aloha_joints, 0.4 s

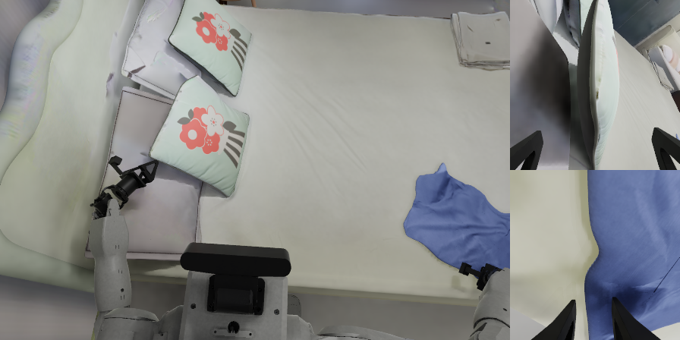R joints 11 -70 23 44 13 9 32, 285 -922 29, 15 -30 -94, 90 -35 26, 29. L joints -12 19 21 -109 64 49 7, 546 386 294, 86 -40 -31, -8 -72 69, 89. Camera 53 -29 1434, 41 3 -91, 8 -100 1
[-0.205, 0.337, 0.369, -1.906, 1.117, 0.861, 0.129, 0.99, 0.186, -1.222, 0.406, 0.761, 0.223, 0.153, 0.561, 0.32]

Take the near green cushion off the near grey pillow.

[-0.168, 0.418, 0.273, -1.846, 1.182, 0.759, 0.071, 0.99, 0.391, -1.396, 0.341, 0.948, 0.045, 0.082, 0.571, 1.00]
